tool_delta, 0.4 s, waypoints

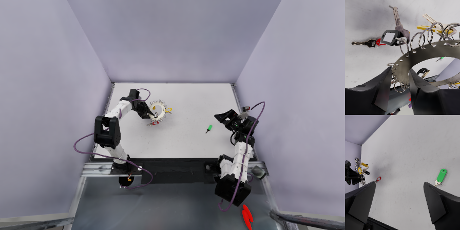R 302 744 428, -32 35 88, 69 72 -4, 87. L -161 845 512, 43 86 27, 73 -51 45, 32. Camera 956, 0 85 52, 100 0 0

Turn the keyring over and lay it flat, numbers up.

R462414526558475531492 L461573501448498551468
